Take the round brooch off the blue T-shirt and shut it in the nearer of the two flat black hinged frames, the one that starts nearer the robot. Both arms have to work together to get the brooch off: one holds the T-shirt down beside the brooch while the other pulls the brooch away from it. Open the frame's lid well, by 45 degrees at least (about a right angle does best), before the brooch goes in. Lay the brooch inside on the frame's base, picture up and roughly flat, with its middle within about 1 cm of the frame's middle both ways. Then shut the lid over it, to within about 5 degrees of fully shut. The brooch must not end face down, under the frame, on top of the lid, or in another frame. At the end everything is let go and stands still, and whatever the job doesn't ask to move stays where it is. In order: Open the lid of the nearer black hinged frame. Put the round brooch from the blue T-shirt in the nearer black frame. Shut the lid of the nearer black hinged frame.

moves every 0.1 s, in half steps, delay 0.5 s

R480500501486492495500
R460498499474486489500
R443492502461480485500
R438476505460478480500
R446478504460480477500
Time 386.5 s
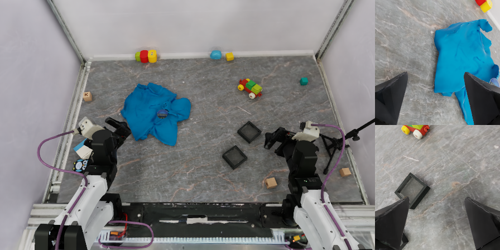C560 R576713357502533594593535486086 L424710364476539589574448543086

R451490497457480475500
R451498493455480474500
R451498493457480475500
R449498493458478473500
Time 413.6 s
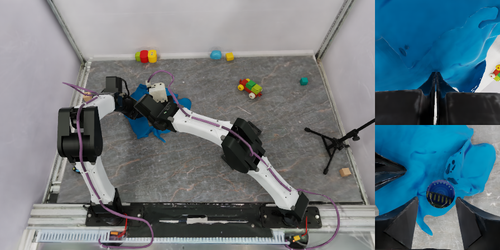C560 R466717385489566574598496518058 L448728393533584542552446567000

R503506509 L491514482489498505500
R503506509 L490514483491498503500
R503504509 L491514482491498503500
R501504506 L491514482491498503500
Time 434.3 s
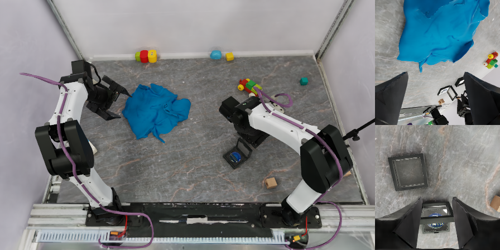C560 R556713355552580530555496417047 L431702385531587538552451570085

R452504474498498510500
R448504469496502509506
R446506462496502509506
R443508460494504508508
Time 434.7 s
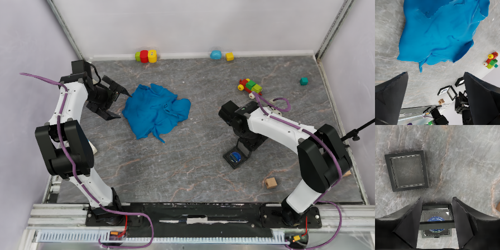C560 R555718354551580532557497418047 L431702385531587538552451570085

R440504463496504509500
R442502464498506510500
R444502466498506510500
R457498475498506510500
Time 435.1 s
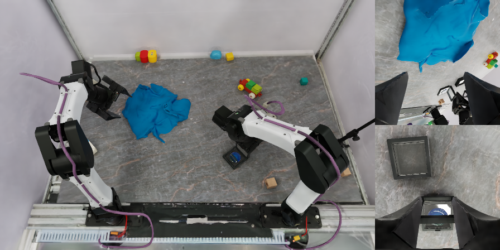C560 R550719352549580534559498419050 L431702385531587538552451570085

R462502478496506509500
R465506480496506509500
R463508479495504507500
R468504480494502508500
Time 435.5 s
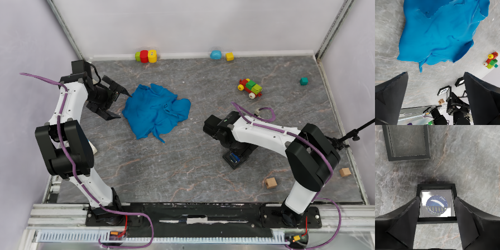C560 R544721347549580534560497420055 L431702385531587538552451570085

R470504484496502509500
R473504486496504509500
R473508486496504509500
R473508486496502509500
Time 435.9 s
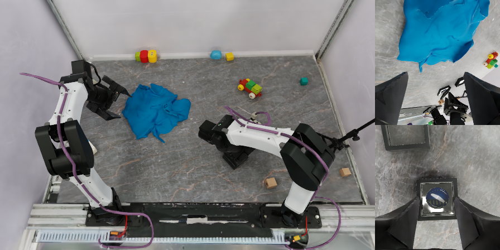C560 R540723345549580534559498419055 L431702385531587538552451570085

R475510487496502509500
R475510487496502509500
R478510487494502508500
R480508486495502507500
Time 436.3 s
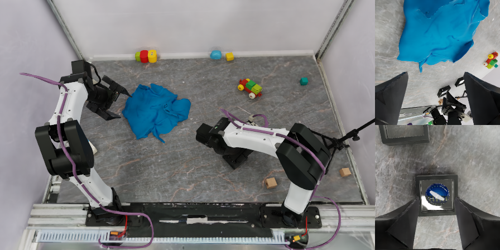C560 R539724344550580534558498419055 L431702385531587538552451570085

R483506486495502507500
R483504486495502507500
R485504487494500505500
R485504487494500505500
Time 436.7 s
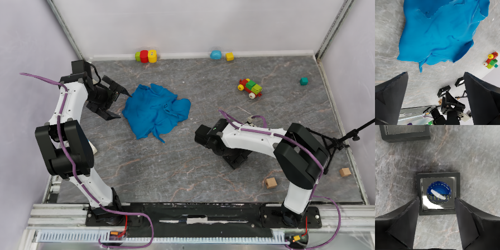C560 R538725344549580534558499419055 L431702385531587538552451570085

R486504488494500505500
R486504488494500505500
R488502489494502505500
R490502490494502505500
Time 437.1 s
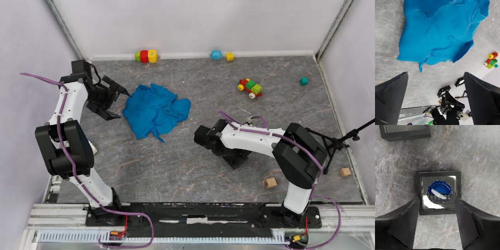C560 R537726344549580534558499418055 L431702385531587538552451570085

R492502494495502504500
R498502496
hold
hold
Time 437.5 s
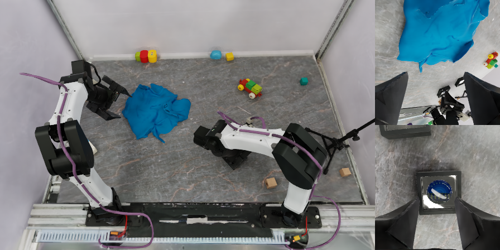C560 R537726343549580534558499419055 L431702385531587538552451570085

hold
R504474498
R508448496
R519416484501498498530
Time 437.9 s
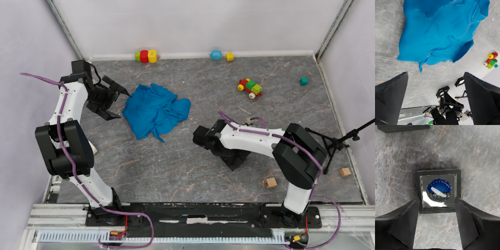C560 R535726342547582532557499418055 L431702385531587538552451570085

R532388478504498498530
R533400481507498497522
R528422491508498499500
R526454498508500496500
R520474502509500494500
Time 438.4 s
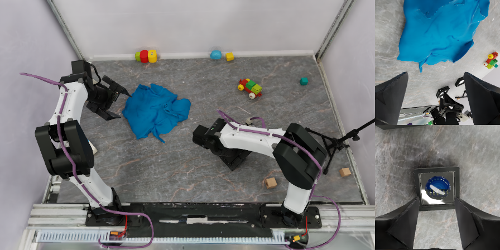C560 R535725341547584529557497418059 L431702385531587538552451570085

R517476507509500497500
R513476509509500497500
R514476512511500498500
R511478512511500498500
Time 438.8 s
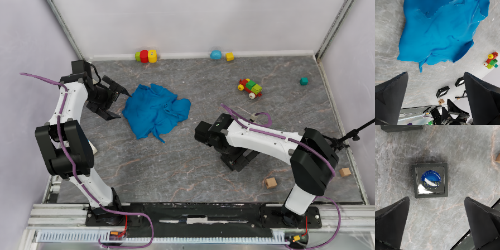C560 R536714338545584529558497418085 L431702385531587538552451570085

R508484513510500500500
R505492511507500497500
R501498508
R501502506
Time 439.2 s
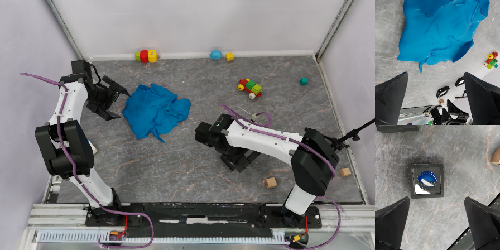C560 R537714337547584528558495419085 L431702385531587538552451570085

R498502503
R499504502
R497504500
R498506499
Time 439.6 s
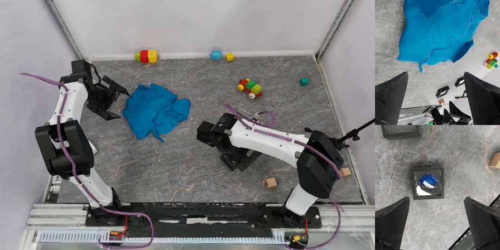C560 R539711338547583532558499418085 L431702385531587538552451570085

R500506500
R500506500
R500506500
R498504499
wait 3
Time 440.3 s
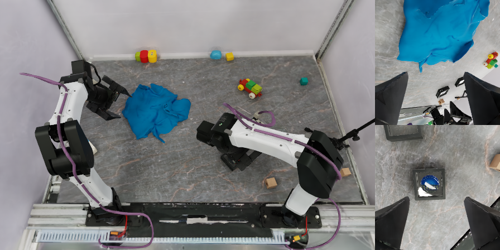C560 R538711338547582533558499418085 L431702385531587538552451570085

hold
hold
hold
hold
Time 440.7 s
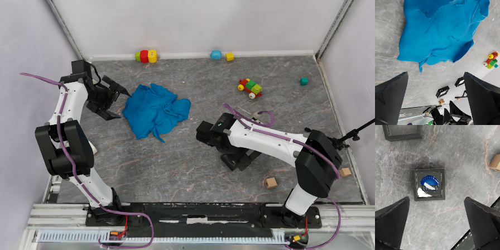C560 R539711338548582532558498418085 L431702385531587538552451570085

hold
hold
hold
hold
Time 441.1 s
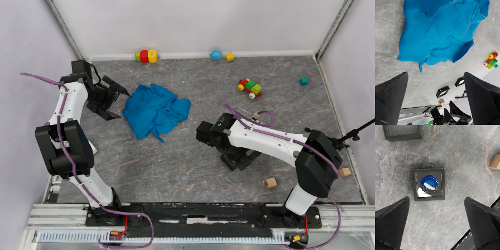C560 R539711338548582532558498418085 L431702385531587538552451570085

hold
hold
hold
hold
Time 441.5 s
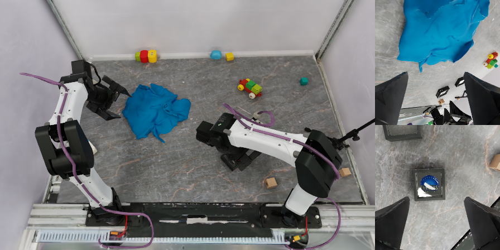C560 R538711338548582532558498418085 L431702385531587538552451570085

done
